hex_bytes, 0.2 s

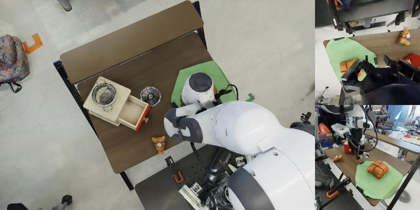R 121 1101 290, -1 100 -1, -94 -1 -35, 61. Camera 1197, 0 96 28, 100 0 0

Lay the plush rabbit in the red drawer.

8B694B82480580288E4DC
